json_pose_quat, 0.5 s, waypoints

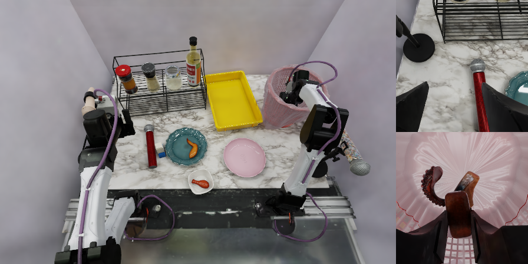R 450 -401 54, 32 -5 -94, -19 -98 -1, 32. L 285 343 230, 89 11 -44, 13 -99 0, 72. Camera -113 44 852, 49 -1 -87, -1 -100 0
{"right": {"position": [0.450, -0.401, 0.054], "rotation": [0.011, 0.982, -0.094, 0.166], "gripper": 0.032}, "left": {"position": [0.285, 0.343, 0.230], "rotation": [0.035, -0.847, -0.053, -0.528], "gripper": 0.072}}

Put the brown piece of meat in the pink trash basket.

{"right": {"position": [0.459, -0.405, 0.052], "rotation": [0.020, 0.978, -0.107, 0.180], "gripper": 0.000}, "left": {"position": [0.285, 0.343, 0.229], "rotation": [0.035, -0.847, -0.053, -0.527], "gripper": 0.073}}
